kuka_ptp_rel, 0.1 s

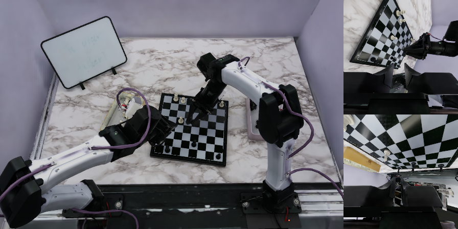R joints 27 117 95 -70 -26 64, 281 -43 102, -23 38 -90, -61 -77 -17, 17. L joints -52 67 42 -15 -14 -85, 226 40 148, 65 -42 -64, 37 -56 74, 34. Camera -169 45 953, 48 -1 -88, -2 -100 1

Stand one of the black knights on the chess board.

R: PTP_REL {A1 0.43, A2 0.17, A3 -0.10, A4 0.50, A5 -0.78, A6 0.59}
R: GRIP(0.0)
L: GRIP(35.1)
